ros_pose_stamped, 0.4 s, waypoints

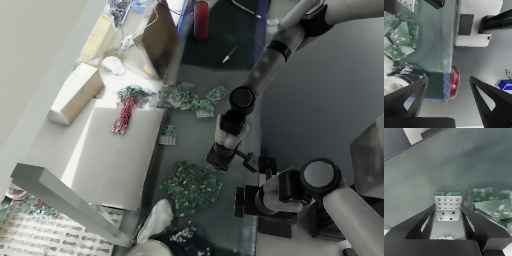R 401 26 38, -1 0 -100, 34 94 0, 53. L 295 192 140, -3 2 -100, -100 -4 3, 89. Camera 435 379 821, 9 -50 -86, -98 -18 0
right_pose: {position: {x: 0.4012, y: 0.0264, z: 0.0375}, orientation: {x: -0.172, y: -0.985, z: 0.000, w: 0.004}}
right_gripper: {position: 0.0530}
left_pose: {position: {x: 0.2954, y: 0.1920, z: 0.1395}, orientation: {x: 0.720, y: -0.694, z: -0.016, w: 0.005}}
left_gripper: {position: 0.0891}

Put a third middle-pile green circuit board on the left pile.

right_pose: {position: {x: 0.3995, y: 0.0248, z: 0.0692}, orientation: {x: -0.172, y: -0.985, z: 0.000, w: 0.005}}
right_gripper: {position: 0.0656}
left_pose: {position: {x: 0.2975, y: 0.1914, z: 0.1405}, orientation: {x: 0.720, y: -0.694, z: -0.016, w: 0.005}}
